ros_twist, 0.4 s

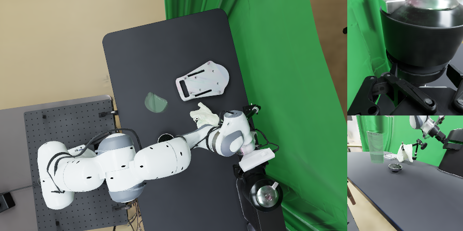R 786 -165 237, 25 -85 -47, -96 -28 0, 84. Camera 474 112 1379, 1 4 -100, 99 -16 0

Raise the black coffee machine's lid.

twist: {linear: {x: 0.005, y: -0.023, z: 0.058}, angular: {x: 0.00, y: -0.02, z: 0.00}}
gripper: {position: 0.084}
